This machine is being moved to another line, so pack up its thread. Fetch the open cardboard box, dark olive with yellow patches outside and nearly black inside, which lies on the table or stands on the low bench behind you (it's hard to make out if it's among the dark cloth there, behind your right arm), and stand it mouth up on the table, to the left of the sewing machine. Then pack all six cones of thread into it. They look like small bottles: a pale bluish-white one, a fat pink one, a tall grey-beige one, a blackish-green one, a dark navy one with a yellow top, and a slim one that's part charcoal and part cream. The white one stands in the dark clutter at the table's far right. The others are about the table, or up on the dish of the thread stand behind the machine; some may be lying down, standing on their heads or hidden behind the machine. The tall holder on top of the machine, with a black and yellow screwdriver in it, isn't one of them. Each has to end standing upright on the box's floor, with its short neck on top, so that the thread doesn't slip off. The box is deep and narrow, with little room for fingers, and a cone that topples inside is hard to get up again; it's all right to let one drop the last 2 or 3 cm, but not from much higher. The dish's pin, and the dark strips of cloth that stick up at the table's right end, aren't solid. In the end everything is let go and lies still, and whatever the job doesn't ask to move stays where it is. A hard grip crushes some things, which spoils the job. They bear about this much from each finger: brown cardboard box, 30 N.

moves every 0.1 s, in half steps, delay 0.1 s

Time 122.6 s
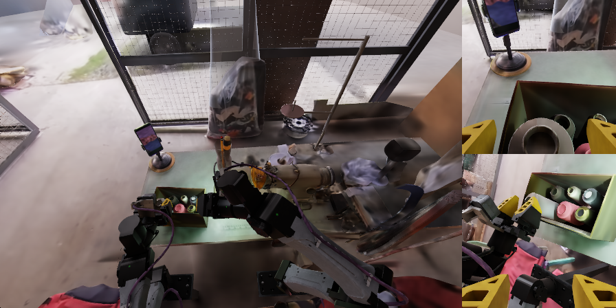C550 R478633312428561533569566529041 L428663330496527596600499504069

L500426498494498499516
L500452498490498497500
L499494496485498496500
L499514496485498496500
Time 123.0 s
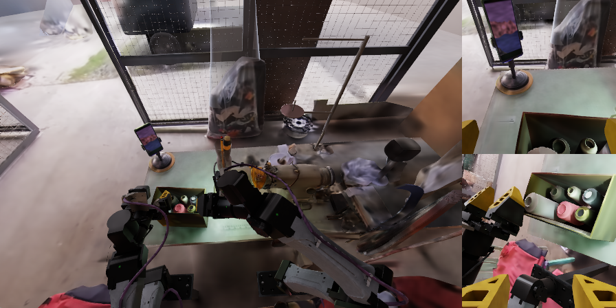C550 R478633312428561533569566529041 L428648330496523597600500504091

L499520496488498498500
L500516498490498497500
L500514498492498497500
L498512498492498499500
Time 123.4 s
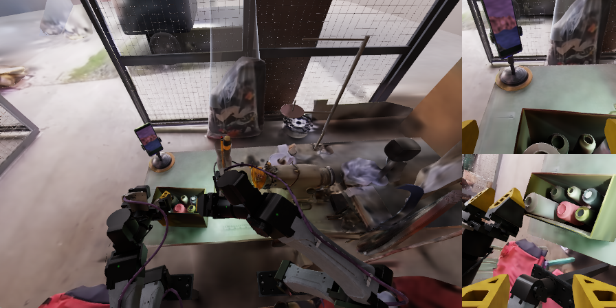C550 R478633312428561533569566529041 L428649330496526596600500504091

L500508500494498499500
hold
hold
hold
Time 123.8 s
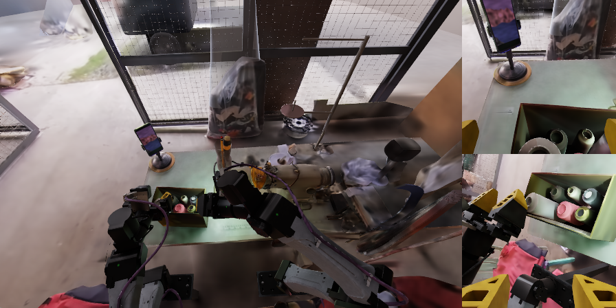C550 R478633312428561533569566529041 L429651330497529596600499504091

hold
hold
hold
hold
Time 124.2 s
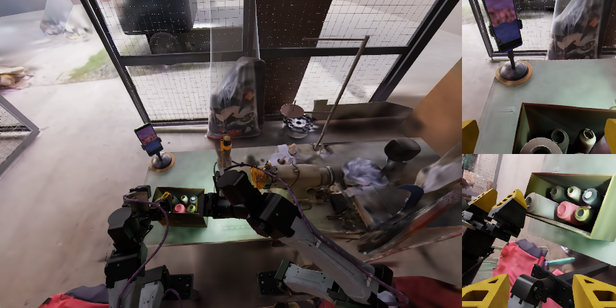C550 R478633312428561533569566529041 L428651330496530595600500505091

hold
hold
hold
hold
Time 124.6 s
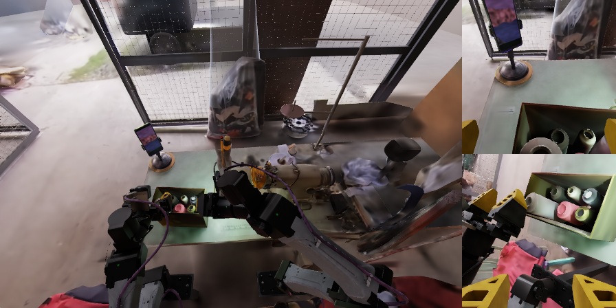C550 R478633312428561533569566529041 L428651330496530595600500505091

hold
hold
hold
hold
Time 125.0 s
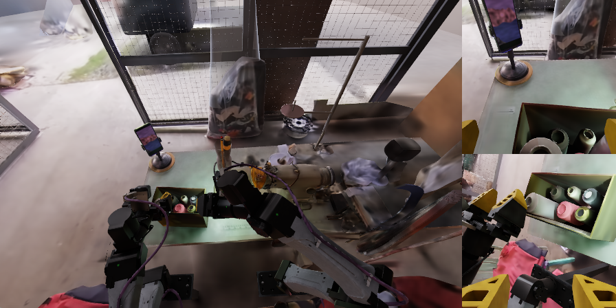C550 R478633312428561533569566529041 L428651330496530595600500504091

hold
hold
hold
hold
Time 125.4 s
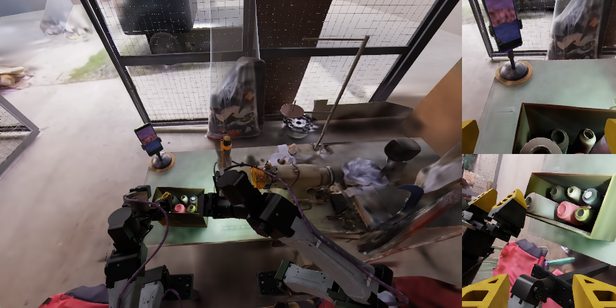C550 R478633312428561533569566529041 L428651330496530595600500504091

done
